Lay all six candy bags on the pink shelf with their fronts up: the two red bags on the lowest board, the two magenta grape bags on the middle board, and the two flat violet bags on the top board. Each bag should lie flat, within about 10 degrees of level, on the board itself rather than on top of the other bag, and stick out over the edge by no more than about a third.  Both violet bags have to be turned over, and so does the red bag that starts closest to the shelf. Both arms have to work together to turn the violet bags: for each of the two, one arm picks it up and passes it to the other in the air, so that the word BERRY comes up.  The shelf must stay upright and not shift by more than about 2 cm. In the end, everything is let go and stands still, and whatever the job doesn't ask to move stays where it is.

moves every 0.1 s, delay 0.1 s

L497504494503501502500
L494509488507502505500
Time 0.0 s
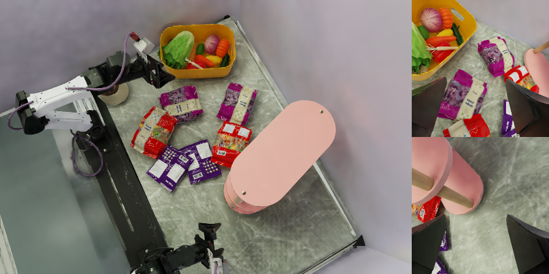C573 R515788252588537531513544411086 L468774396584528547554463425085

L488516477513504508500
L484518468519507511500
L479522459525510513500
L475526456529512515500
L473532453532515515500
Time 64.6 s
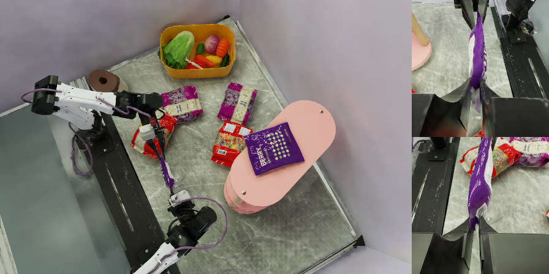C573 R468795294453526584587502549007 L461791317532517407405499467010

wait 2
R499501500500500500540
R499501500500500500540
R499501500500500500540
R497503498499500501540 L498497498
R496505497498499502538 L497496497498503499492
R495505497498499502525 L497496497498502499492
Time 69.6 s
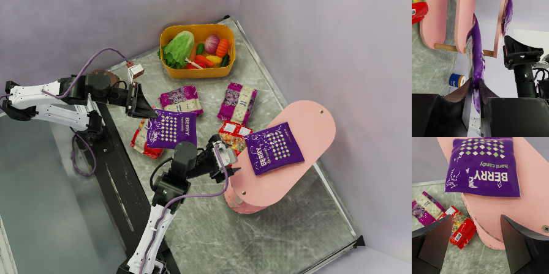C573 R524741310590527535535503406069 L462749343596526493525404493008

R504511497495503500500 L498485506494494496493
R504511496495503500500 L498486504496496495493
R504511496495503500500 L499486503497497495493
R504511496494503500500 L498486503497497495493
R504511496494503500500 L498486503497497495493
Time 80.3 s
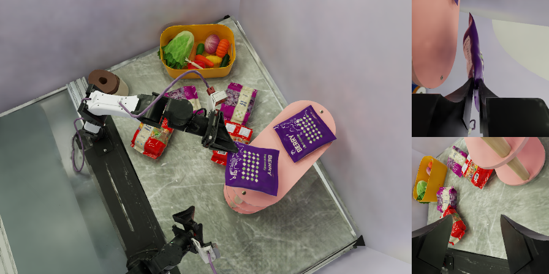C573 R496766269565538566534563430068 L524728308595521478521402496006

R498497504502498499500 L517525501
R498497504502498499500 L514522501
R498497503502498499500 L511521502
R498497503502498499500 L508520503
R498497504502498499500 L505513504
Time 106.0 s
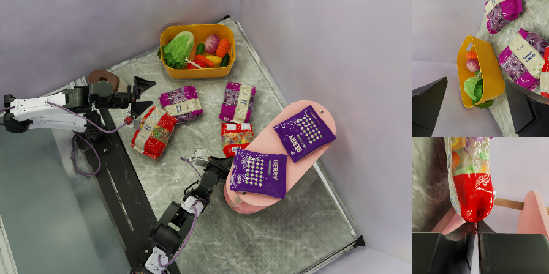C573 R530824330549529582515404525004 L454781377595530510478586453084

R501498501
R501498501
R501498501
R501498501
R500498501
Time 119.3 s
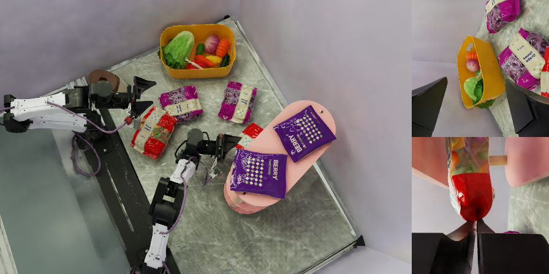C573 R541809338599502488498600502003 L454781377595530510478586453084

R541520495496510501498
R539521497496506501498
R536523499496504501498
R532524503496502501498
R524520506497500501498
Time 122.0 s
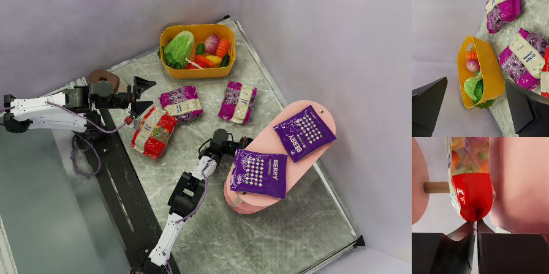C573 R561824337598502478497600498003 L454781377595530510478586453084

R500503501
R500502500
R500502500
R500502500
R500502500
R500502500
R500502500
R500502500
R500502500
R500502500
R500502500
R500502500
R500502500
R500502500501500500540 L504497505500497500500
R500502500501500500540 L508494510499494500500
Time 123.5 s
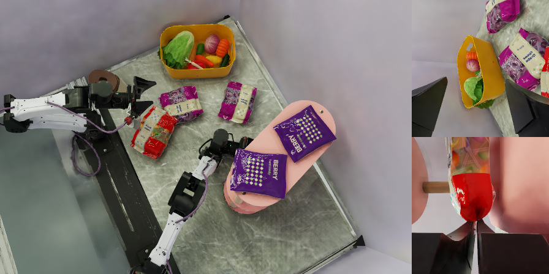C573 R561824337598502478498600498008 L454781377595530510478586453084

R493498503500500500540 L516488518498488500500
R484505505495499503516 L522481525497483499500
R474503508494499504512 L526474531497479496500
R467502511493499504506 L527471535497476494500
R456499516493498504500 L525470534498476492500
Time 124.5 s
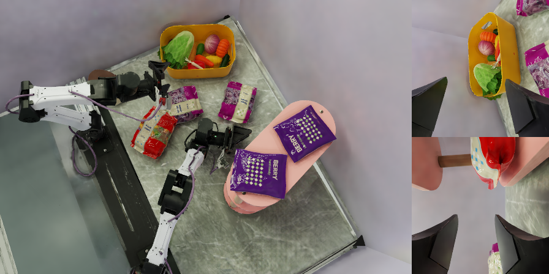C573 R545816348599503485498600504053 L468774393585533542494584446084

R436505498484465513500 L502488504499495494500
R429510499485458513500 L501490502499497495500
R422514496486456513500 L502491501499498496500
R418514495487456511500 L502492501499498496500
R416514490488458510496 L502492501499498496500
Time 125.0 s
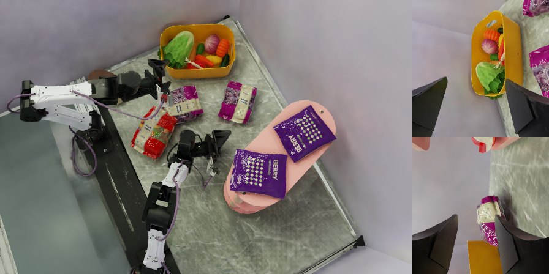C573 R523816346596517522485598490053 L468772394584531545498584446084

R416515484488459508500 L502492501499498496500
R418516477488460507495 L502492501500498496500
R419516473488461506500 L502492501500499496500
R420515469489461504500 L502493500500499497500
R420514467490461503500 L502494500
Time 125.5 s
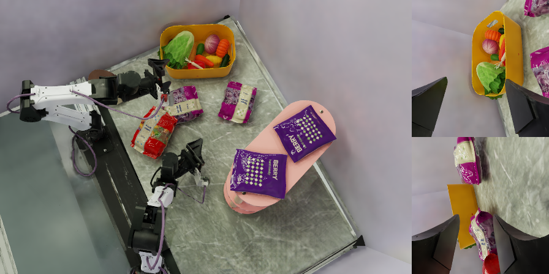C573 R493819339571531563482595473048 L468772394584530545499584445084

R419512465492460502500 L502494500
R419510464493459501500 L502494500
R417508466495457501500 L502495500
R415506467497455500500 L502496500
R414507473499453501500 L501496500
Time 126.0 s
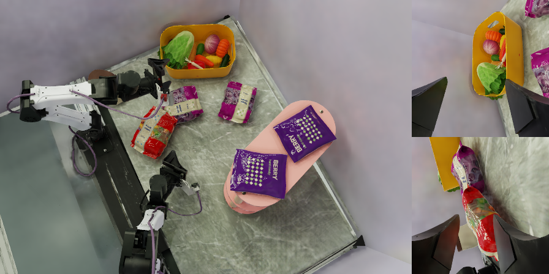C573 R466819329535535587492594466048 L468771394584530545499584445084

R415509477501452501500 L501496500
R423512485502456502500 L501496500
R430515489502459502500 L502496500
R446525494500468501500 L501496500
R460527499500476500500 L501496500
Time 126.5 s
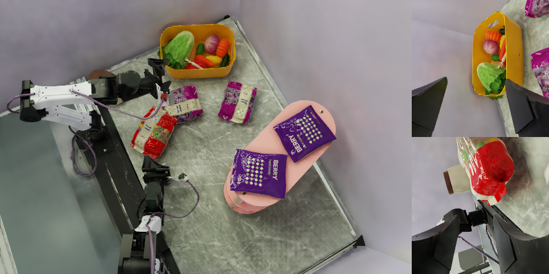C573 R444820327494531595502595469048 L468771394584530545500584445084

R474516500501484499500 L501497500
R482504500503489498500 L501497500
R486498497503492498500 L501497500
R489499496502494498500 L501496500
R490503495500495497500 L501497500
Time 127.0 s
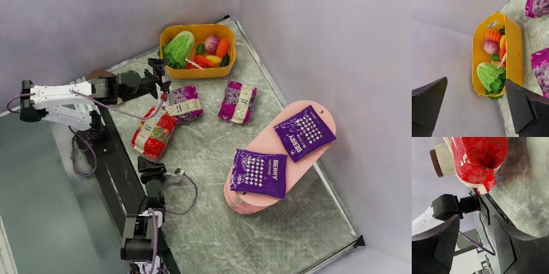C573 R438825328481530594503595470048 L468771394584530545500584445084

R491505495499496497500 L501497500
R492507495498496497500 L501497499
R492507495498496497500 L501497499
R492507495498496497500 L501497499
R492507494498496497500 L502497499
R492507494498496497500 L502497499
R492507494498497498500 L502497499
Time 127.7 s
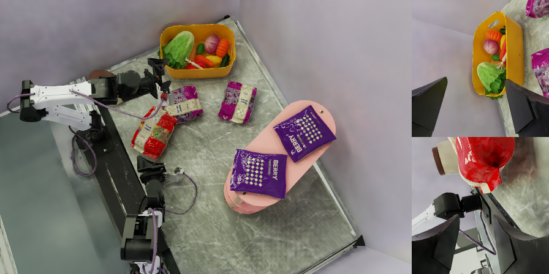C573 R437824329480528594505596472048 L468771394584529546500584445084

R493507495498497498500 L501498499
R494507495498498498500 L501499499
R495507495498498498500
R495507495498498498500
R495507495498498498500
R495507495498498498500
R495507495498498498500
R496507495498498499500
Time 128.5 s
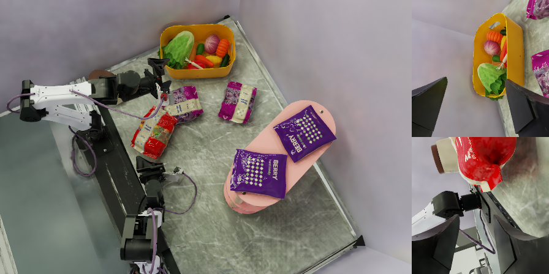C573 R436824328479528593506596472048 L469770394584529546501584445084

R498506496
R499506496
R499506496
R499506496
R499506496
R500513503497501500500
R500520509497502500500
R501523517498503500500
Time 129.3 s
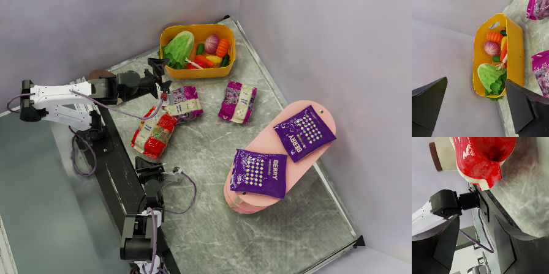C573 R436826328478530593506595471048 L469770394584529546501584445084

R503517525501504500500
R506506530503505500495
R508499532504506500495
R508496531504506500493
R508498530502506500500
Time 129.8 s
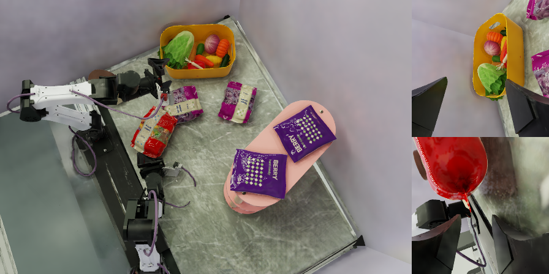C573 R436834336479532592507595469044 L469770394584529546501584445084

R507500520501505501500
R506501512500504501500
R505503504498504501494
R505503504498504501494
R505502505498504501489
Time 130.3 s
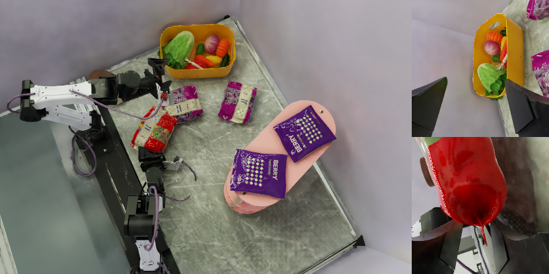C573 R437833342481529594507596471036 L469770394584529546501584445084

R505502505498503501493
R505502506498503501488
R505503506498503501492
R505503506498503501487
R505504506498503501492
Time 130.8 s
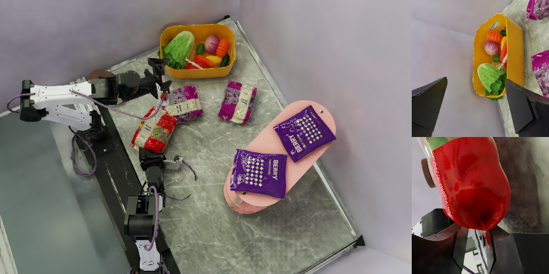C573 R437832343482529594507596472021 L469770394584529546501584445084

R505504506498503501489
R506503506498503501493
R506503506498503501486
R506506505497503501490
R506506505497503501491
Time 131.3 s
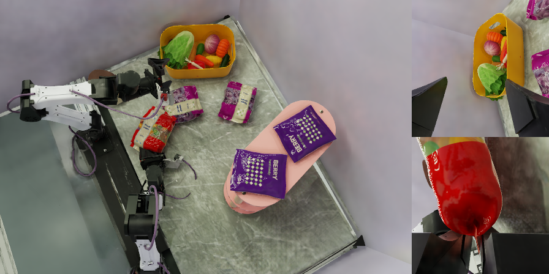C573 R437832344482528594507596472008 L469770394584529546501584445084

R507506505497503501492
R507506504497503501493
R507506503497503501493
R506506503497503501494
R505506503497503501494
R506506503497503501494
R506506503497503501494
R507506503497503501494
R506506503497503501494
R506506502497503501494
R506506502497503501494
R506506503497503501494
R506506502497503501494
R506506502497503501494
R507506503497503501494
R507506503497503501494
R506506502497503501494
R505506502497503501494
R506506502497503501494
R506506502497503501494
R507506503497503501494
R506506502497503501494
R506506502497503501494
R506506502497503501494
R506506502497503501494
R506506502497503501494
R505506502497503501494
R504506502497502501494
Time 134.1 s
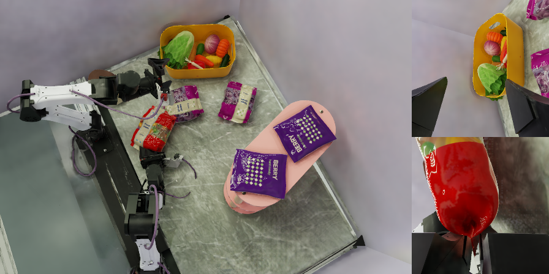C573 R437832345482528594507596473007 L469770394584529546501584445084

R504506500497502501494
R504506500497502501494
R504506499497502501494
R504506499497502501494
R503494499500502501494
R503483499502502501494
R503466498506502502494
R503449498509502502494
R503433497514502503494
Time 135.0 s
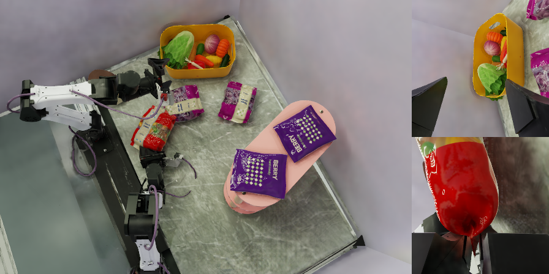C573 R437831344482530594506595470007 L469770394584529546501584445084

R503419498519502503494
R504409499524501503494
R504405498526501503495
R505406495526502503500
R506405493527502503500
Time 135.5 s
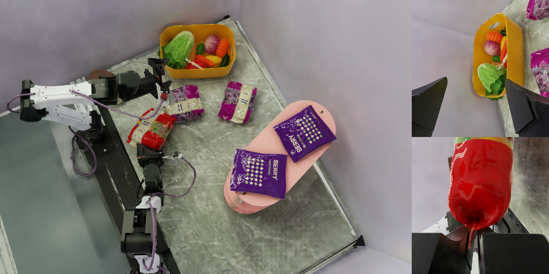C573 R437815344482522596503598479003 L469770394584529546501584445084

R512414496524510502500
R518425499521518501500
R526440501517525501498
R530452502514529501498
R532457500513529501498
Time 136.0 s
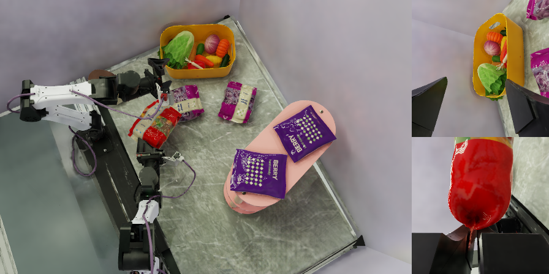C573 R442800344497511599502599489003 L469770394584529546501584445084

R536457499514531501498
R541456499515531501498
R543455500517532501498
R544459503517532501498
R544465506516532501498
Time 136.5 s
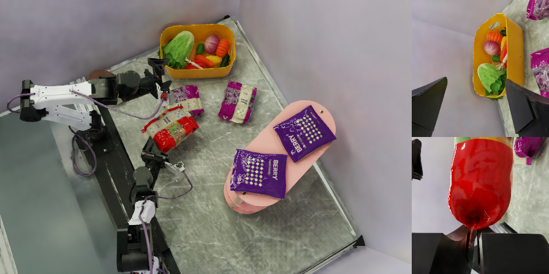C573 R455802344533514593501599485003 L469770394584529546501584445084

R542471509515532501498
R541473510515532500498
R540474509516532500498
R539476508516532499498
R538479507516532499498
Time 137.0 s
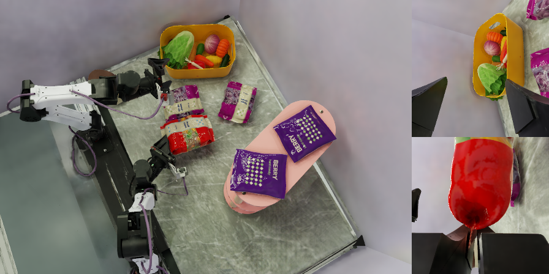C573 R468809346560514579501598482003 L469770394584529546501584445084

R537483506515532499498
R534483504516532498498
R532483503516533498498
R531483499517533497498
R530483495516533496498
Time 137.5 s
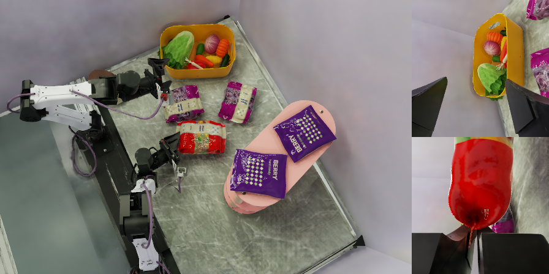C573 R481815350586508551501599484003 L469770394584529546501584445084

R530483489515529497498
R532484484513525498498
R525481484511518499498
R517479488510512499498
R512479493508508499498
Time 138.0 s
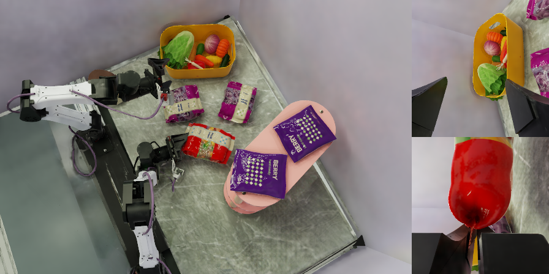C573 R488816347595501530502600492003 L469770394584529546501584445084

R507481496507505499498
R505483498506504500498
R505484498505503500498
R505485498505503500498
R504485499505503500498
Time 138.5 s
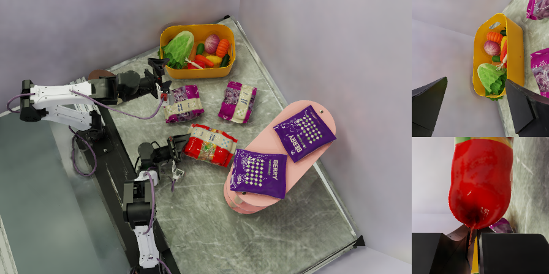C573 R489815346596500528502600494003 L469770394584529546501584445084

R504485499505503500498
R504485499505502500498
R504486499504502500498
R504486499504502500498
R504486499504502500498
R504486499504502500498
R504486499504502500498
R504486499504502500498
R503487499504502500498
R502488499504501500498
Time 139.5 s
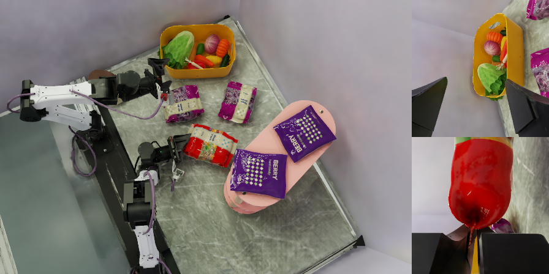C573 R490815346596500527502600494003 L469770394584529546501584445084

R501489500503501500498
R500490500
R500490500
R500491500
R500491500
